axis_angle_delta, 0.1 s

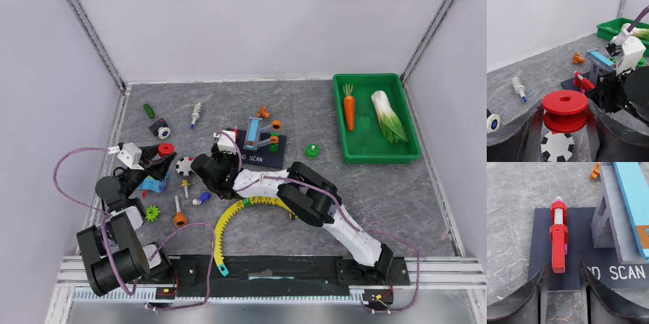R 382 106 59, 95 -19 -24, -19 -98 2, 30. L 299 279 205, 77 -62 15, -63 -78 0, 43. Camera -149 24 948, 48 4 -88, 1 -100 -4

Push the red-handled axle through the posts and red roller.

right position: 1.0 0.4 -0.3; rotation: 0.47 0.44 0.77 1.4; gripper: 3.0
left position: 0.0 0.0 0.0; rotation: -0.76 0.64 -0.14 0.1; gripper: 2.9
